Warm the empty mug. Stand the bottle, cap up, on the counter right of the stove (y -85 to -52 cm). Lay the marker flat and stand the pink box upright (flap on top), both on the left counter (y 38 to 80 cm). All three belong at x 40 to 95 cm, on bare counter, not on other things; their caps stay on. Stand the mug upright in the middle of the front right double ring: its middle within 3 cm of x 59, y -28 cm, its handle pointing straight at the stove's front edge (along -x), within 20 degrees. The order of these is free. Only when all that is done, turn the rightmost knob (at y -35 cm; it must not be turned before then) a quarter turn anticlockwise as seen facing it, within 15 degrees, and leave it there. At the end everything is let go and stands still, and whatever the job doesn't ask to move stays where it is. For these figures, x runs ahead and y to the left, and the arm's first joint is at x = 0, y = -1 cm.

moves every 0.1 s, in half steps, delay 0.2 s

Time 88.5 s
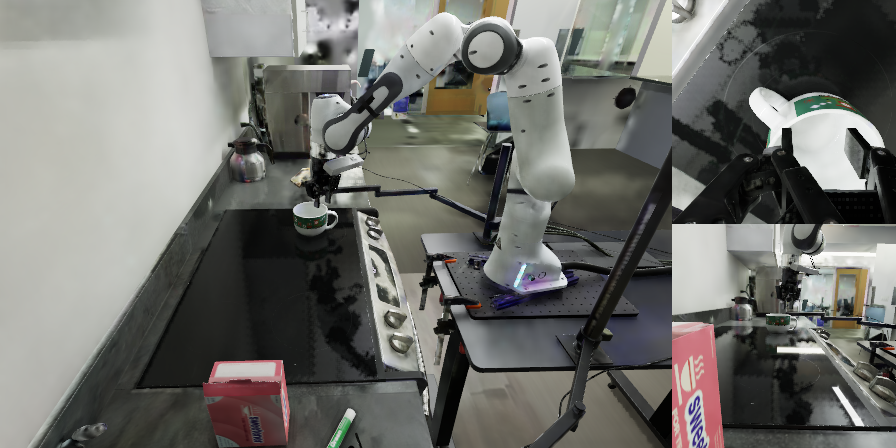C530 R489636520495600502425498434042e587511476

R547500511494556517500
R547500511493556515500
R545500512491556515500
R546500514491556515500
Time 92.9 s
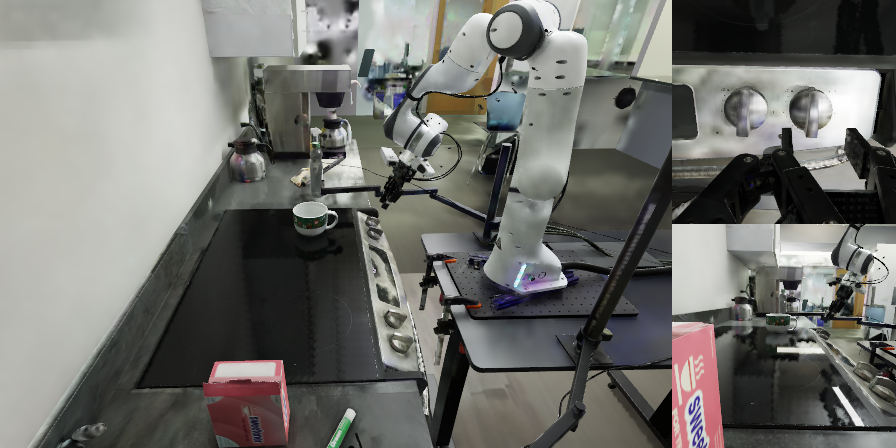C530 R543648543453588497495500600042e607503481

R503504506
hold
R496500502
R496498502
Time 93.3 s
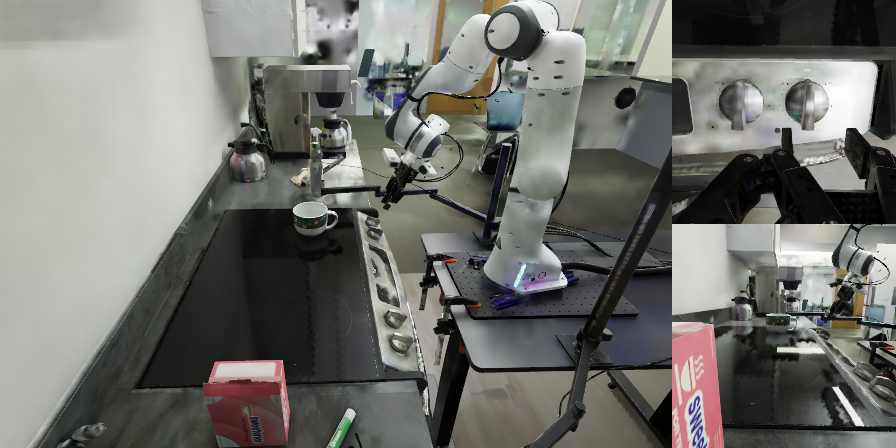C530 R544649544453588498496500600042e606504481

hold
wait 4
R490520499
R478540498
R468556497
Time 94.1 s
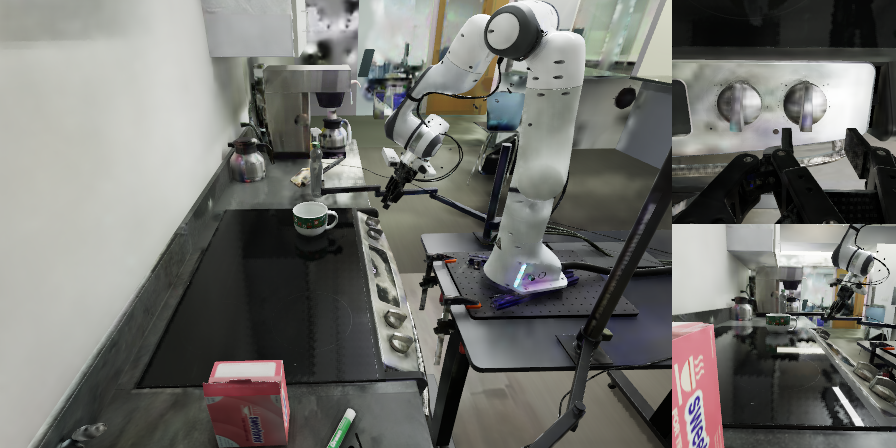C530 R544649544453588498496500600042e606504481

R464564498
R468558499
R472550501
R476540502
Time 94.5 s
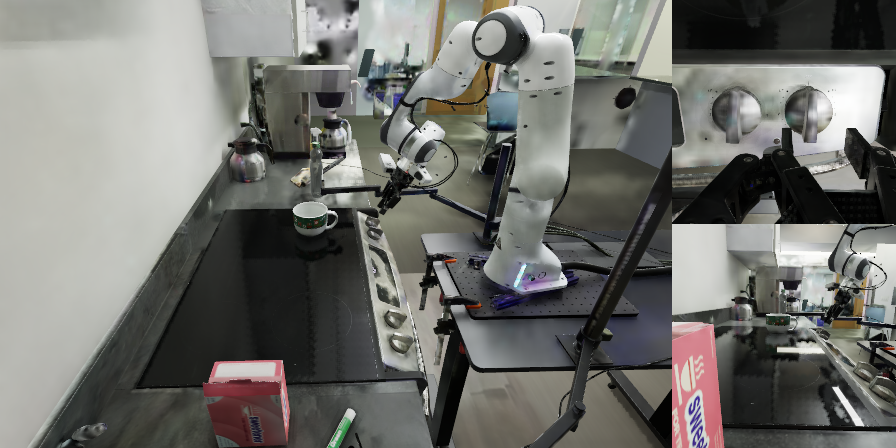C530 R540655544453588499497500600042e599507484

R478530502
R482524500
R482520498
R485516495
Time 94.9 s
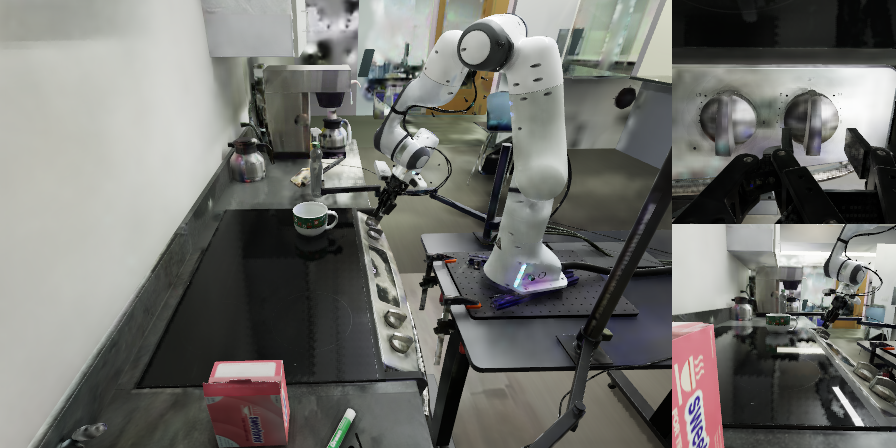C530 R538661544454589499497499600042e593511486

R485514495
R485514495
R487512495
R487510495
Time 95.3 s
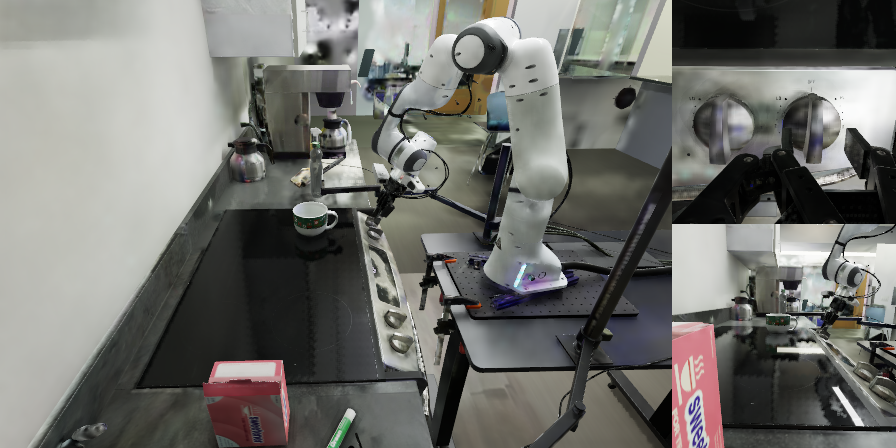C530 R536664544454589499497499600042e590512487

R491508495
R491504495
R493502495
R493500495
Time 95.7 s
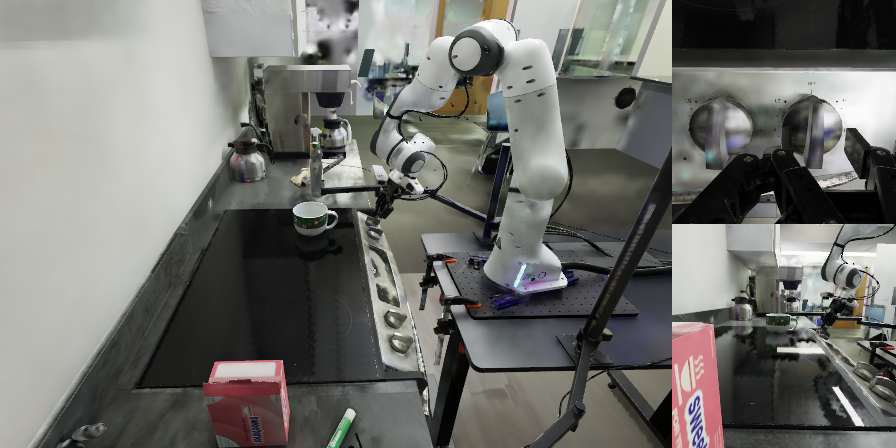C530 R536665544454589499497499600042e589513488

R493500493
R495500494
R498500496498500500460
R500500500498500500460
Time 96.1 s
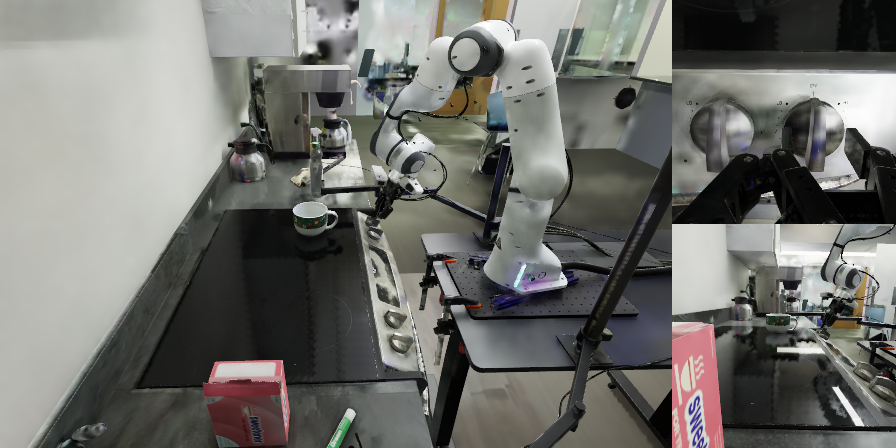C530 R535666544454589499496500600042e588514488

R500500500498500500460
R502500502500500500469
R502500502500500500478
R502500500500500500485
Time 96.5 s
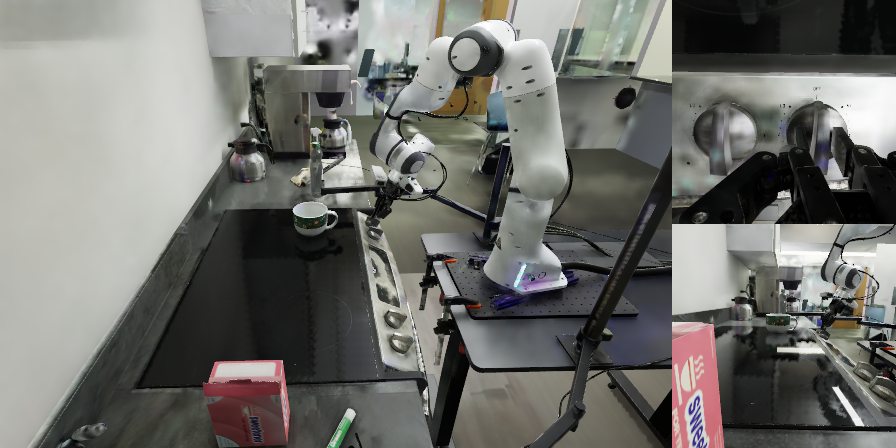C530 R534666544453588498496500600018e588514488

R502500500500500500485
R502500500500500500485
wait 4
R502500500508484499490
R502500500516468500490
R502500500528446501490
R502500500536432500490
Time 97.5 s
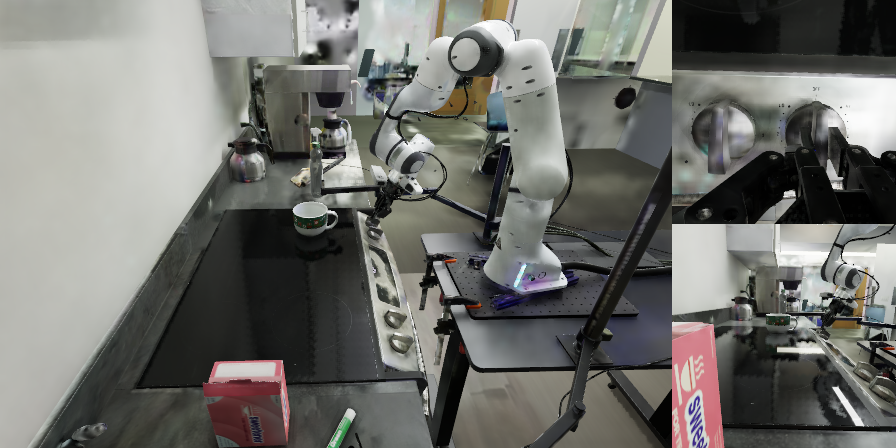C530 R534666544453588498492498600014e588514488

R502500500542420502490
R502500500546412501490
R502500502548408501490
R502500502550406501490
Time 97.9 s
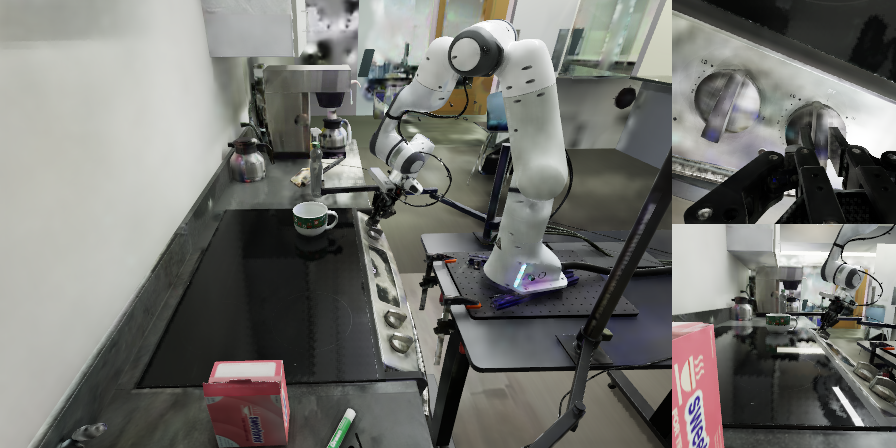C530 R534666544453588498459480589014e588514488

R502500502550408501490
R502500502548408501490
R500500502546414501490
R500498502542420502490
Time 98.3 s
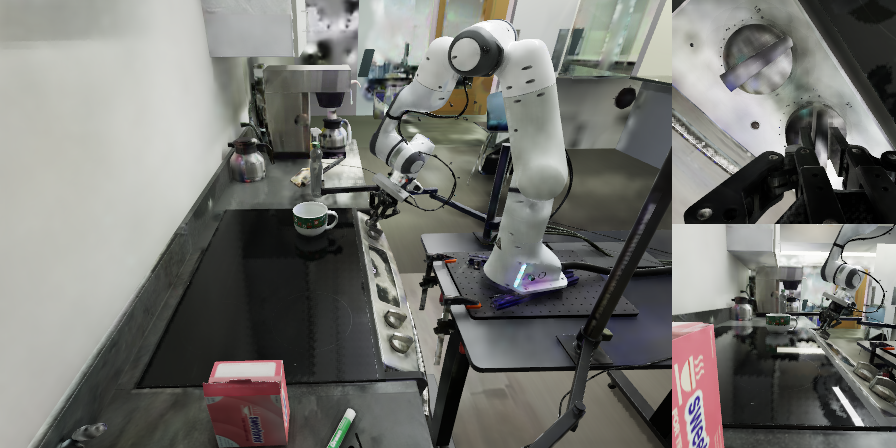C530 R535666543454589498424462552014e588514488

R500498502536434502490
R500498502528446501490
R500498502518466502490
R500498502510482501490
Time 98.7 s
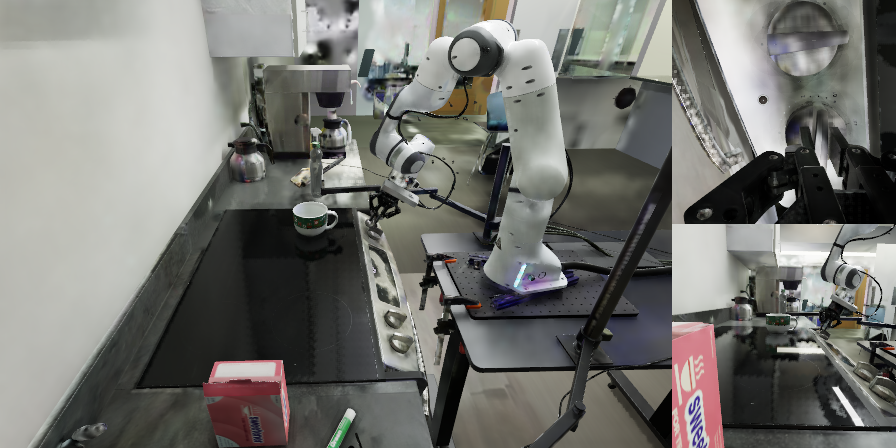C530 R535666543454589498412454511014e588514488

R500498502506490501490
R500498502504494500490
hold
hold
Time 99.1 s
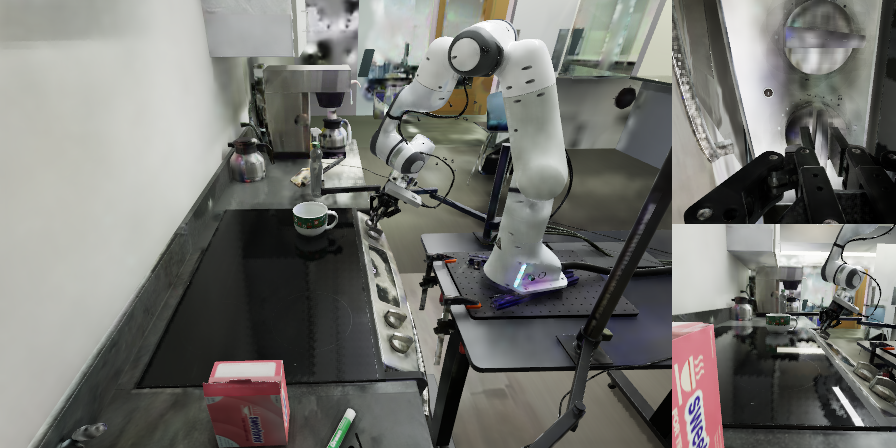C530 R535666543454589498411454499014e588514488

hold
hold
hold
R500498502500502500528
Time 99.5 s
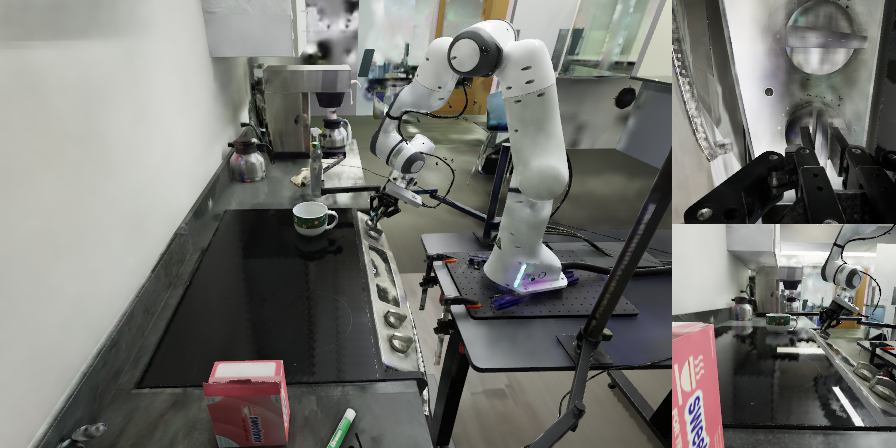C530 R535666543454589498411454497014e588514487

R500498502500502500528
R500498502500502500527
R500500502500502500520
R502500500500502500511
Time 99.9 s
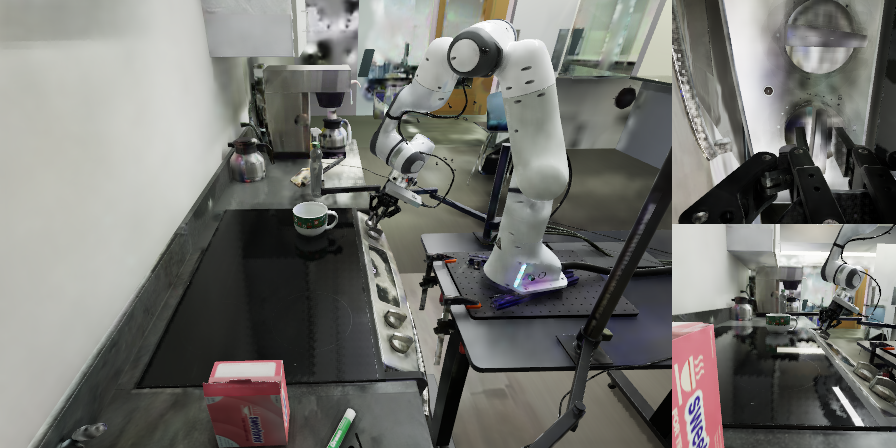C530 R535666544454589498411454497026e588514487

hold
hold
hold
hold
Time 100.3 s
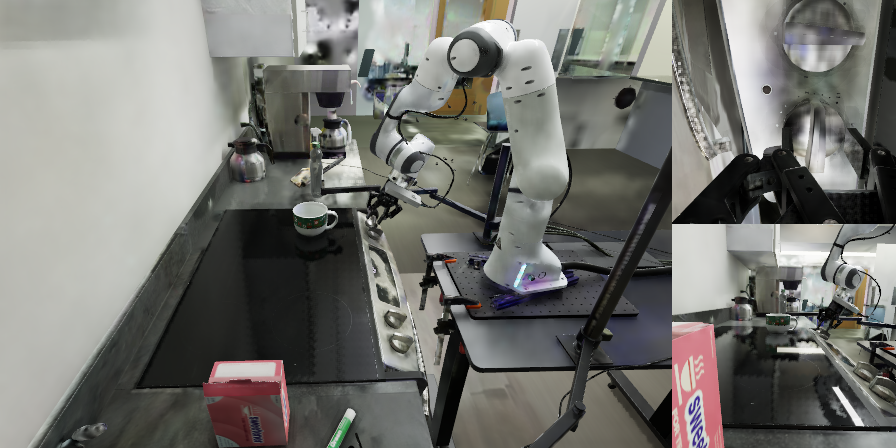C530 R535665544453588498412453498041e588514487

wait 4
R510486499500500500540
R518470500500500500540
R536438498500500500540
R550406497500498500532
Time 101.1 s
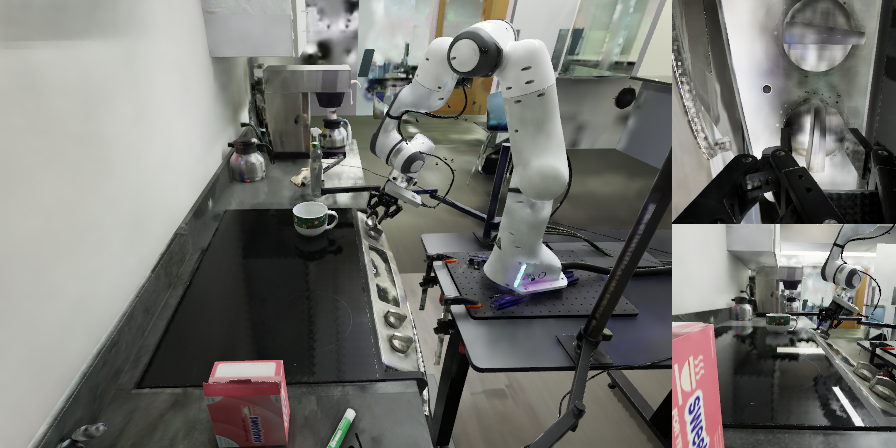C530 R535665544453588498412453498048e589513487

R552392493498500502524
R549388487498500502515
R536418482498502504507
R524448480
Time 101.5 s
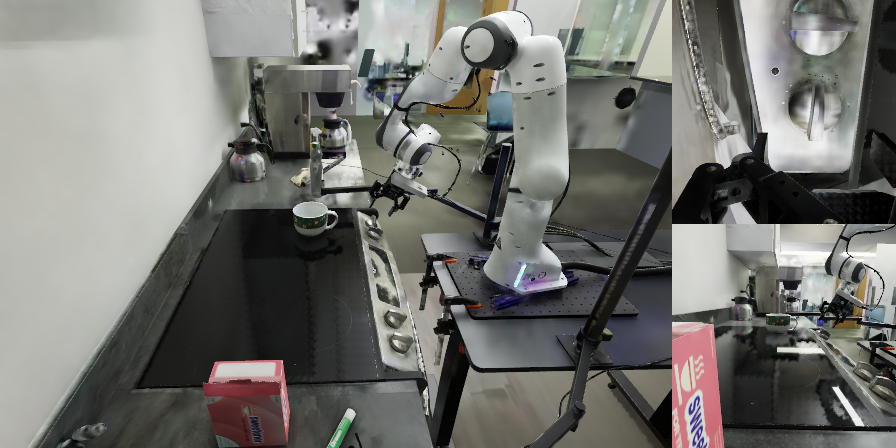C530 R540656547455589499411455497081e596508484

R514474481
R511490485
R509494489
R505494493
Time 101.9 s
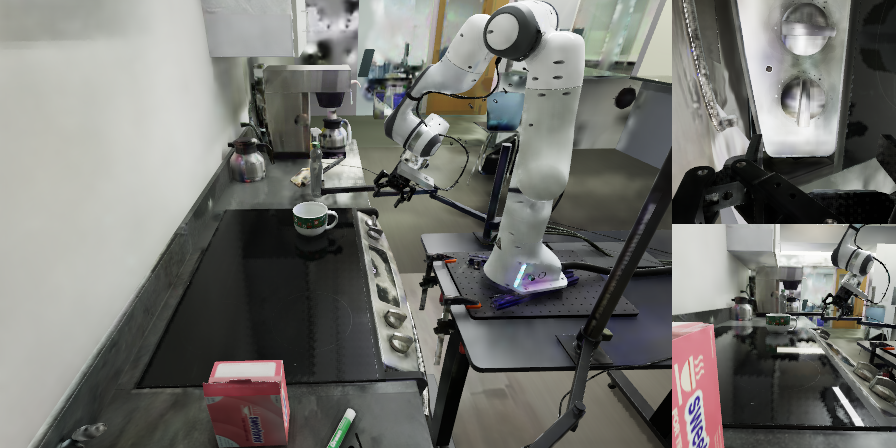C530 R543649545453588499412453497084e606504481

R502494498
R500494500
hold
hold
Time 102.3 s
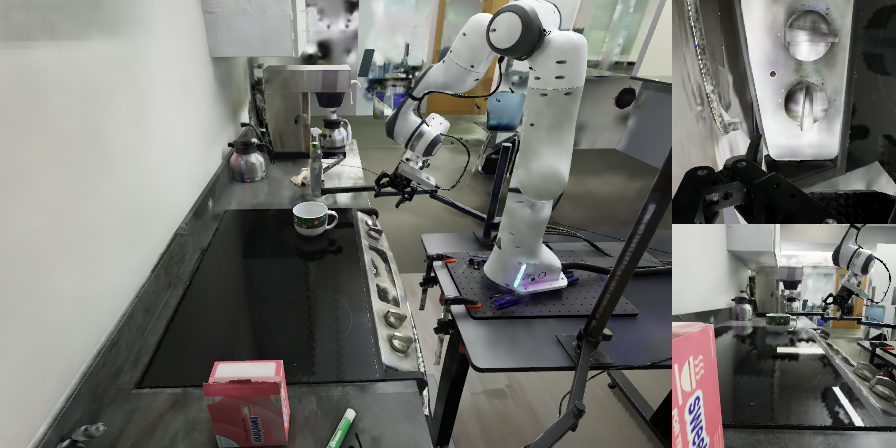C530 R544648544454589499412453498084e607503480

hold
hold
hold
hold
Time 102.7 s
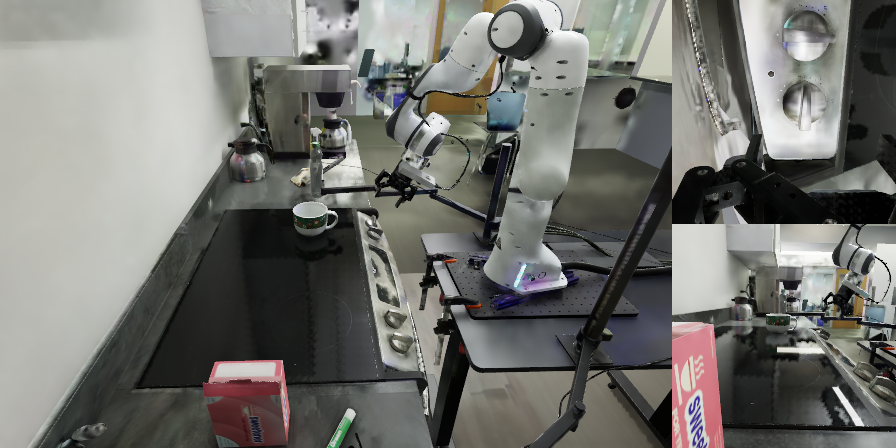C530 R544648544453588499412453498084e608503480

hold
hold
hold
hold
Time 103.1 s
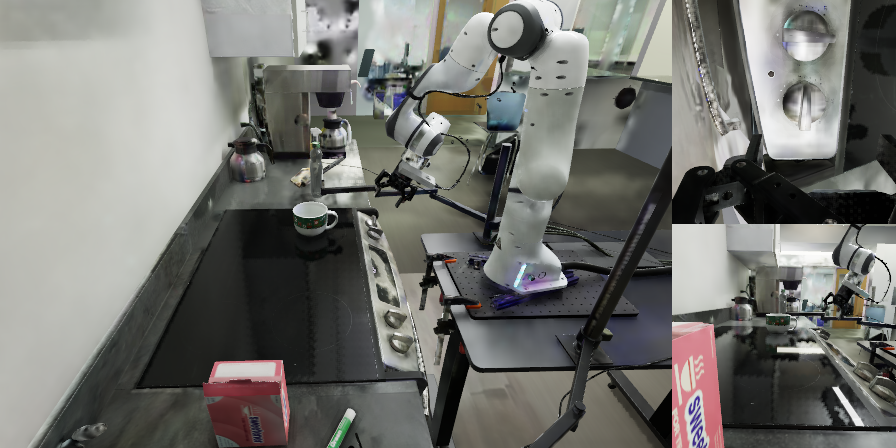C530 R544648544453588499412453498084e608503480

hold
hold
hold
hold
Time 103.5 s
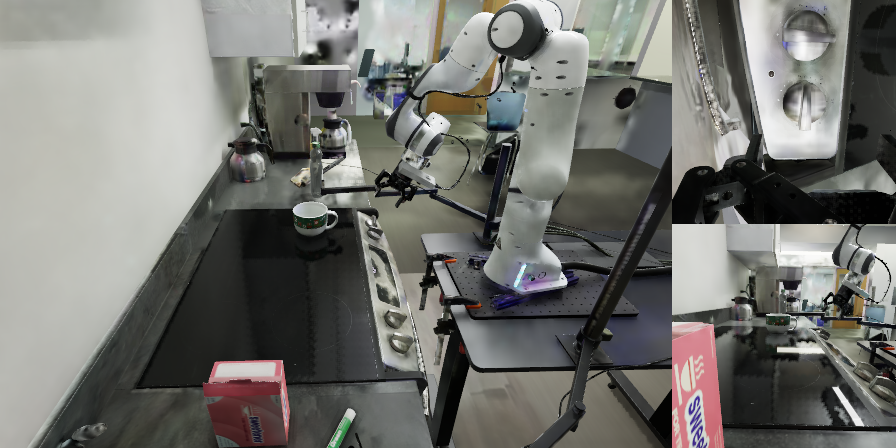C530 R544648544453588499412453498084e608503480

hold
hold
hold
hold
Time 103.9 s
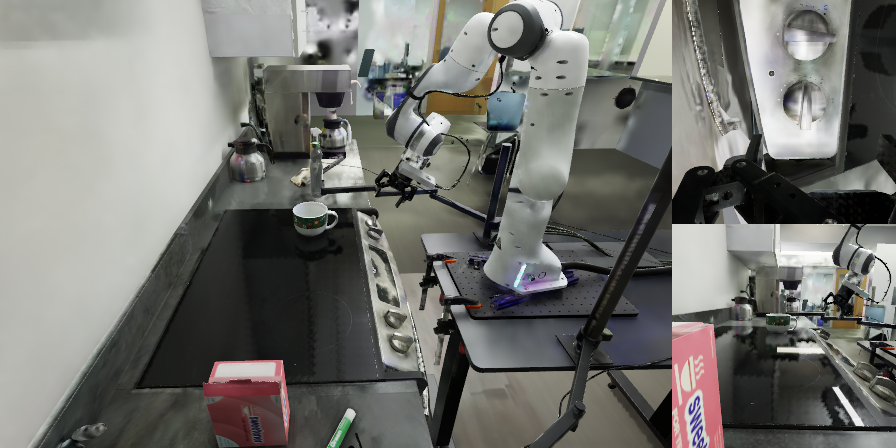C530 R544648544453588499412453498084e608503480

done
